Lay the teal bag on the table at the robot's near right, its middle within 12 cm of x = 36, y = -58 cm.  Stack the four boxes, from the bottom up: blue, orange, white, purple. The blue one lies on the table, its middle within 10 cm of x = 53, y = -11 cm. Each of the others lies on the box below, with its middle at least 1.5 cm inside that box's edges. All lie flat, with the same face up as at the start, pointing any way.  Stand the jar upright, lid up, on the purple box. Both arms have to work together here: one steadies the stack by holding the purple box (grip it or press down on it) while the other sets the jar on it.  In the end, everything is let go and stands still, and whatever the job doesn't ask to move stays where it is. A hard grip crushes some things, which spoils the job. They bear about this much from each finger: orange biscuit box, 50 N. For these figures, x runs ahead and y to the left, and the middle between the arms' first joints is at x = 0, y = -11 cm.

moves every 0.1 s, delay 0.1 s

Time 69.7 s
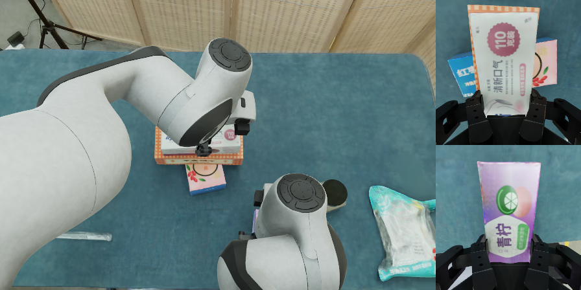C569 R535693255498598479599500489047e556542194 L497680319482598498504499400052e452558234

L494502507501502503490
L495500507502502503490
L495499507502502503490
L495498507502502503490
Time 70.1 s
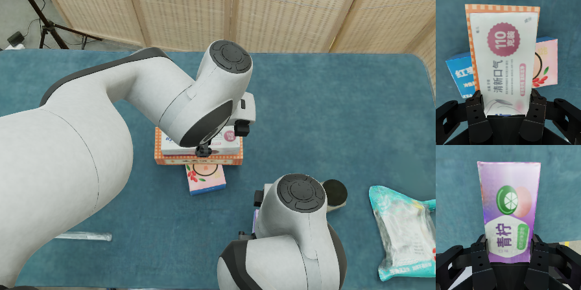C569 R535693255498598479599500489047e556542194 L497681319481598498504498400052e452559235

L495498507502501502490
L494498507502501502490
L495498506
L496499505
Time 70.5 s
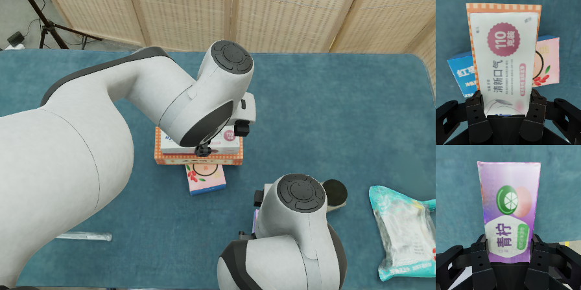C569 R535693255498598479599500489047e556542194 L497681320480598499502499400052e452559235

L498499502
hold
hold
hold
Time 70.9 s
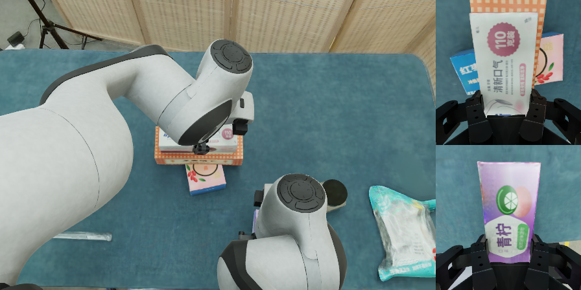C569 R535693255498598479599500489047e556542194 L496681321479598500502500400052e452559235

L501502499
L500505499
L500507499
L500509499
L500509499500500500533
L500509499500500500533
L500508499500500500533
L501507499500499500526
